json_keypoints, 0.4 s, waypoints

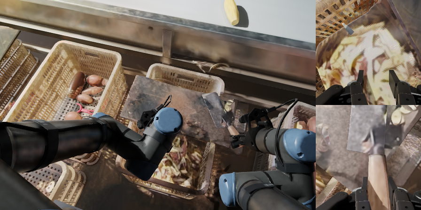R 482 -199 320, 33 25 -91, 61 -79 0, 29. L 379 76 267, 7 12 -99, 87 -50 0, 39. Camera 152 -1 1053, 44 15 -88, 30 -95 -1
{"right": {"points": [441.6, -229.5, 429.3, 466.5, -179.7, 320.2, 496.6, -218.9, 320.4]}, "left": {"points": [371.3, 61.6, 385.5, 404.6, 61.4, 266.5, 353.7, 90.5, 266.7]}}

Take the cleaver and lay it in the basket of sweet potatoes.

{"right": {"points": [441.7, -186.0, 488.8, 475.6, -145.9, 380.4, 488.3, -161.7, 380.5]}, "left": {"points": [393.6, 70.7, 488.7, 427.2, 63.1, 369.0, 369.6, 97.7, 369.5]}}
